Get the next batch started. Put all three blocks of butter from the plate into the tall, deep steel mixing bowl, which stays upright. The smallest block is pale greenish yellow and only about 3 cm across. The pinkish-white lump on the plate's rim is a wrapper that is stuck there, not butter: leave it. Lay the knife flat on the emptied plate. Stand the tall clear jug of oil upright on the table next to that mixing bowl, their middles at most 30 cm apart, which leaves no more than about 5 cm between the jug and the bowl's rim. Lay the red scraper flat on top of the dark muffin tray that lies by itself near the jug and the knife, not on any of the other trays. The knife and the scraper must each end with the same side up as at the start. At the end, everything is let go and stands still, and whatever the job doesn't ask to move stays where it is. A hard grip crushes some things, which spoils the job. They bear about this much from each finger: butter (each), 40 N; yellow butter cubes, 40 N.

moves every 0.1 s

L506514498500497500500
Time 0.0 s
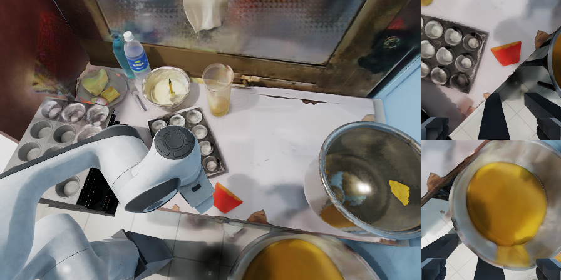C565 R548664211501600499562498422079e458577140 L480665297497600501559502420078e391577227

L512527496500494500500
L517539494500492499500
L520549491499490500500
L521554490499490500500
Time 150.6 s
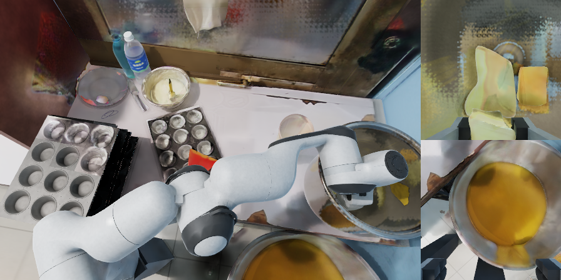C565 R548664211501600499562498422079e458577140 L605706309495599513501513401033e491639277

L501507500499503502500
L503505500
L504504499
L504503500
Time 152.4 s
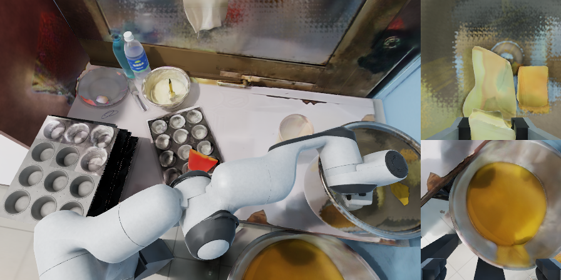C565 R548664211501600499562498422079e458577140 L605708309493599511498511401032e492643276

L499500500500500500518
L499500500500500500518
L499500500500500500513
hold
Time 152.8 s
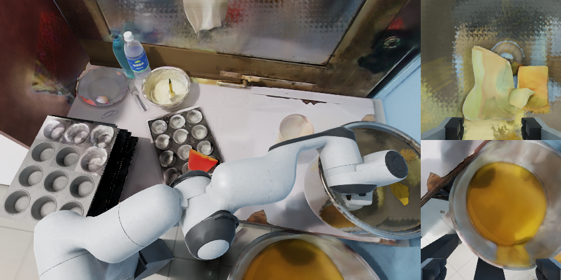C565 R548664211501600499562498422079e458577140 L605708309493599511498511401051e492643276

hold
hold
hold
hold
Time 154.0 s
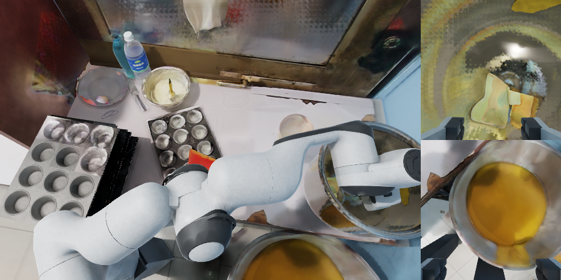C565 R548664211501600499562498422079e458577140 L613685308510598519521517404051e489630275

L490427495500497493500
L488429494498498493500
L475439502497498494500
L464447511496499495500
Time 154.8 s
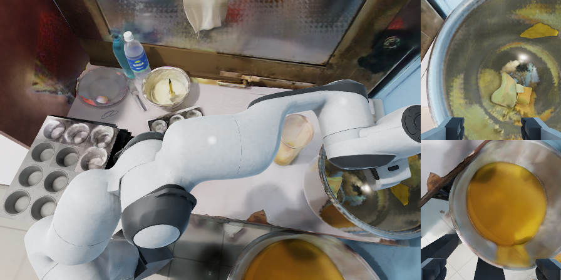C565 R548664211501600499562498422079e458577140 L600656315519596519525514404051e472604281

L454504523e463465500
L455502522e465468497
L455501522498501499495
L455500523499500499495
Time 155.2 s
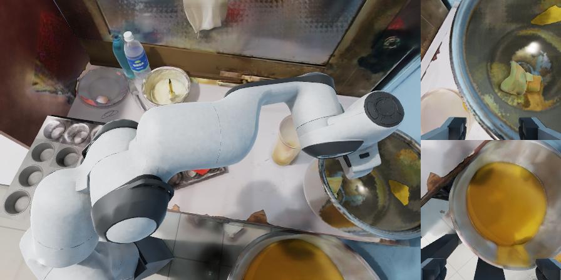C565 R548664211501600499562498422079e458577140 L585658323518597517524512404044e461595283

L455500524499500498491
L456501523498500498491
L456502522497500497495
L458502521497500497491
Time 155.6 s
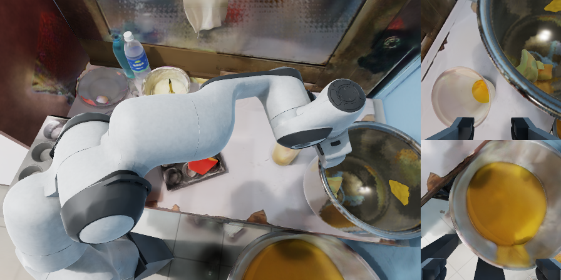C565 R548664211501600499562498422079e458577140 L572661331518597516526511404030e452588282

L459503520497500496491
L459503519497500496491
L461503518497500495495
L461503518497499495491
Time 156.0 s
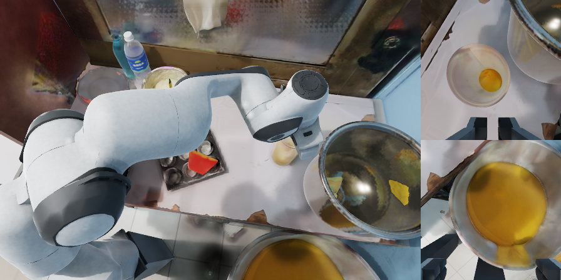C565 R548664211501600499562498422079e458577140 L559664338519597513527508404006e445584281

L461503518497499495495
L462502518497499495496
L463502519497500495495
L464501519497500495500
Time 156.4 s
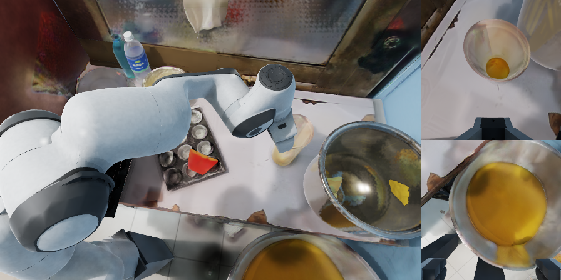C565 R548664211501600499562498422079e458577140 L545668344521597510529504404000e439581279

L465501520497500495500
L466501520497500495500
L466501521498500494500
L467500521498500494500
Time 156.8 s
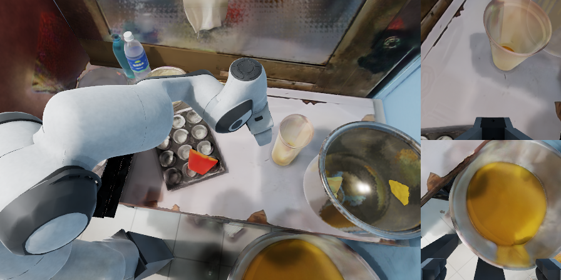C565 R548664211501600499562498422079e458577140 L532672350522597507530500405000e435579278

L467500521498499494500
L468500522498499494500
L469500522498500494500
L469500523498500494500
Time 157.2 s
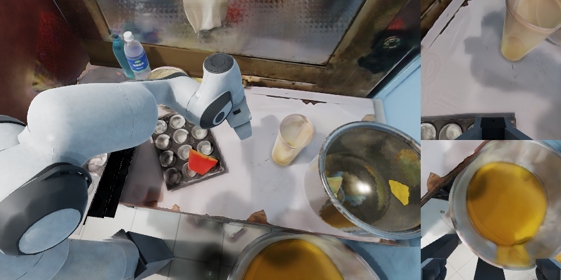C565 R548664211501600499562498422079e458577140 L519676356524597504532496405000e431578277

L469500524499500494500
L470500524499500494500
L470501525499500494500
L469501525499500494500
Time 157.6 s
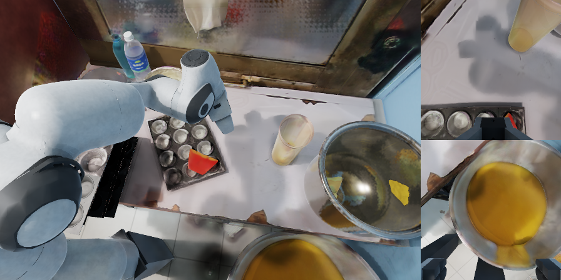C565 R548664211501600499562498422079e458577140 L506679361526597501533492406000e428577277

L469501526499500494500
L469501527499500494500
L469501528499500495500
L470501528498500495500
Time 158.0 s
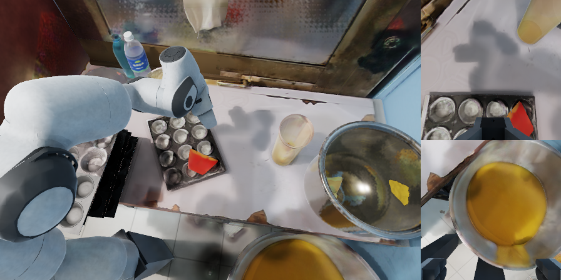C565 R548664211501600499562498422079e458577140 L493682367528596500535490407000e425577278

L470502529497500494500
L470503529497500494500e495506515
L471505530497500494500e495507517
L472505531497500494500
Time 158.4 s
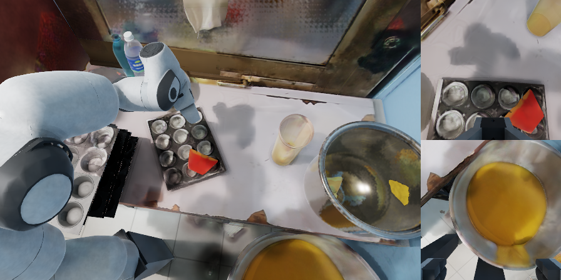C565 R548664211501600499562498422079e458577140 L479685373529596498537487408000e423578280

L474506531497501493500
L476505533496501493500
L474505536496501493500
L473505538497501493500
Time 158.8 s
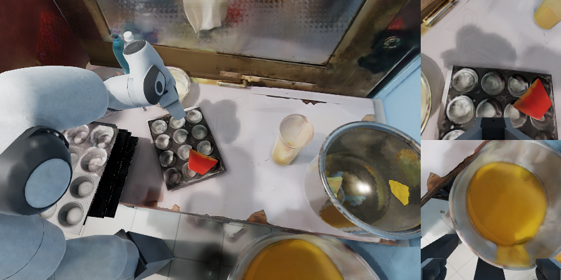C565 R548664211501600499562498422079e458577140 L467689377530595495538483409000e420579283

L472505540497501492500
L472506540497501492500
L472506540497501492500
L472506541497500493500
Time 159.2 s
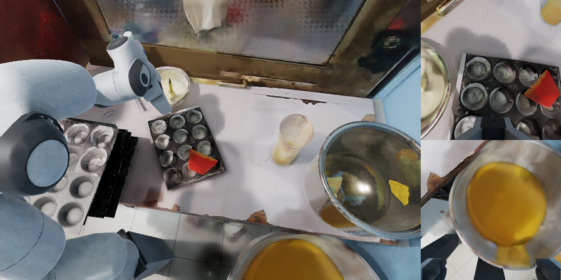C565 R548664211501600499562498422079e458577140 L456692382532594493539480410000e416581287

L471507541497500493500
L470507541497501493500
L469508541498501493500
L468509542498501494500
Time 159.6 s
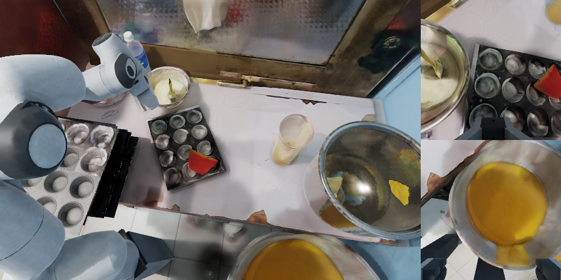C565 R548664211501600499562498422079e458577140 L443695389536593490541475412000e411585293

L466510542498501494500
L466510542498501495500
L465512542498502495500
L465515542498502495500
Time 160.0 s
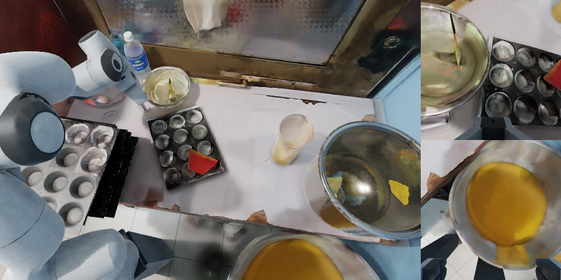C565 R548664211501600499562498422079e458577140 L431698395539591488542471414000e406590299

L465516542498502496500
L466520542499502496500
L466523541499502496500
L469523539500502496500
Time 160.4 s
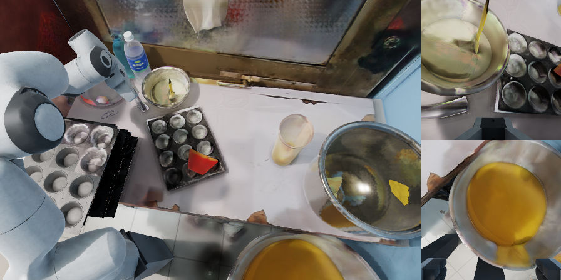C565 R548664211501600499562498422079e458577140 L420704402541590486542468415000e401597305

L477518534500503497500
L482517532501503498500
L486514529501503498500
L488513528501503498500
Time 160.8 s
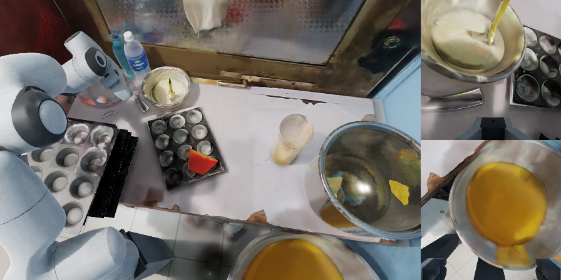C565 R548664211501600499562498422079e458577140 L413709406541590486542467415000e398603309

L488512525501503498500
L489511524501503498500
L490509522501503499500
L492508521501503499500
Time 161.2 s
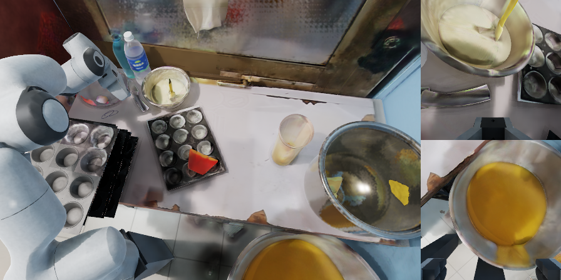C565 R548664211501600499562498422079e458577140 L410712408542590486542467415000e396606311

L493507521501503499500
L493507520501503499500
L493506520501503499500
L495505518501503499500
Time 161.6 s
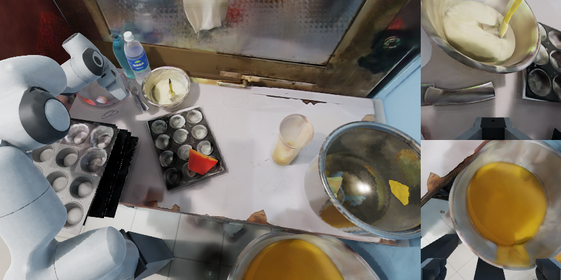C565 R548664211501600499562498422079e458577140 L409714409542590485542467415000e396608312

L497503517501503499500
L499502516502503499500
L499501515502503499500
L499501515502503499500
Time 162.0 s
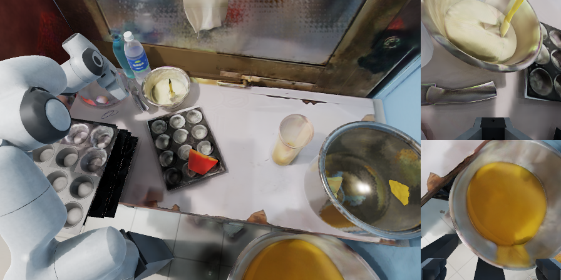C565 R548664211501600499562498422079e458577140 L408714410542590485541467415000e396609313

L499501515502503499500
L499500515
L499498515
L499495513
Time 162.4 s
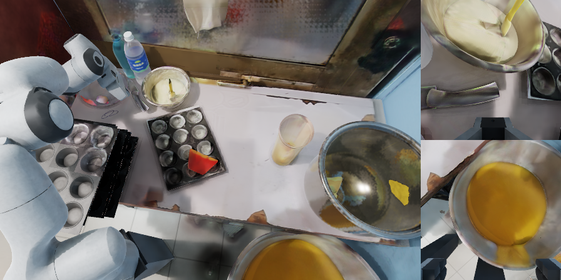C565 R548664211501600499562498422079e458577140 L408716411543589484539466414000e395611315

L499493510
L499494506
L499496502
L499499499
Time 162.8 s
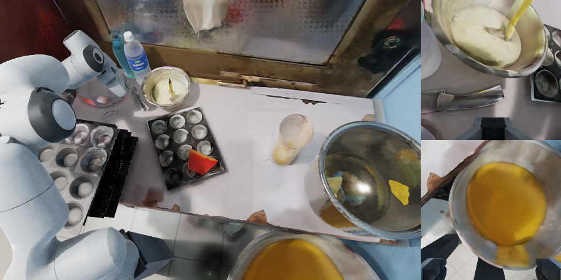C565 R548664211501600499562498422079e458577140 L408714414542590486539468414000e396612315

L500500497
L500500497
L501500497
L501500497
L501500497
L501500497
L501500497
L501500498
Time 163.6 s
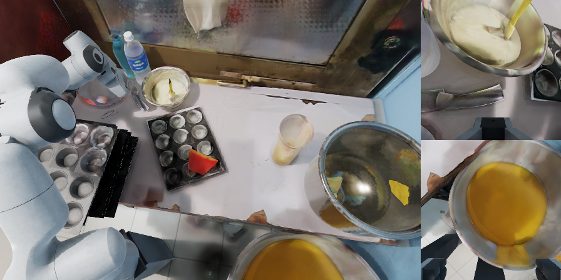C565 R548664211501600499562498422079e458577140 L408715414542590485539468414000e396612315

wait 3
L500498500
L506507505
L513516510
L519525515500499500500
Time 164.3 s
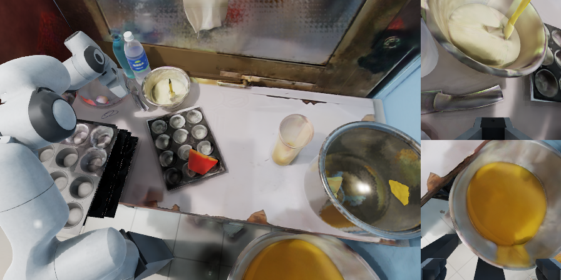C565 R548664211501600499562498422079e458577140 L409716413542589485538467414000e396613316

L523533519
L522538523
L520540525500497500500
L513540523500496500500
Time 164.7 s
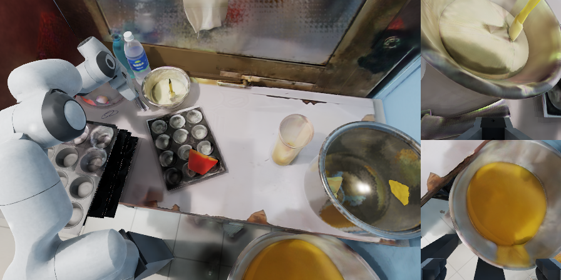C565 R548664211501600499562498422079e458577140 L416725416542589484538467413000e398619319

L507539520500497500500
L502531517500497500500
L499524515
L498516514
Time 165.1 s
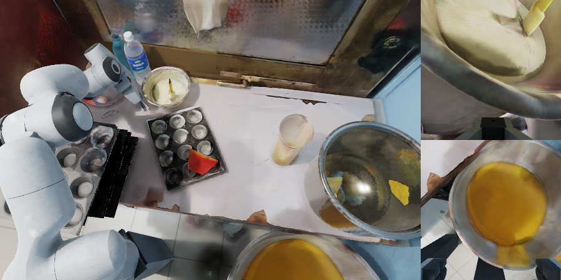C565 R548664211501600499562498422079e458577140 L417732417544589484538466414000e399625322

L498512513
L499510512
L499510511
L499510510
